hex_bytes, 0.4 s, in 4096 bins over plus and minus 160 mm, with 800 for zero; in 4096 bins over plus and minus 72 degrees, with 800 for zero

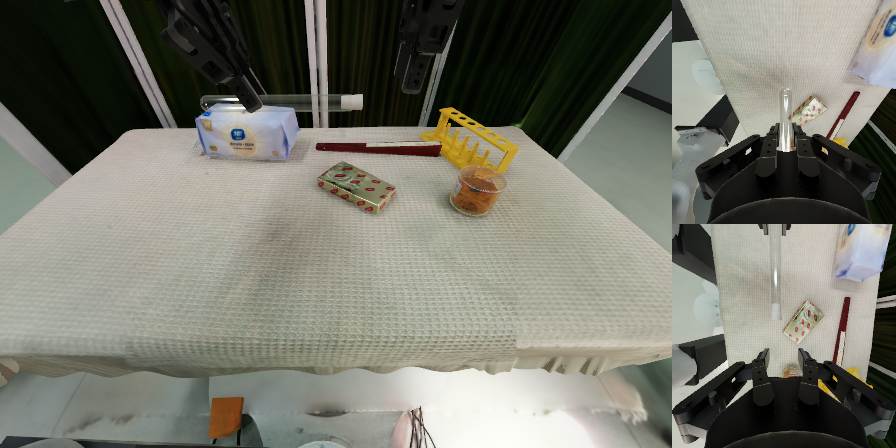R 90 85 337, -8 100 1, 0 -1 100, 45. L -107 106 325, 44 90 0, 0 0 100, 19. Camera 337, 0 73 68, 100 0 0

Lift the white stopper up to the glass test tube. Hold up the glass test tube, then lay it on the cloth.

5E17B56C07FE7FD805782A8D6DDB6B800800800FEA
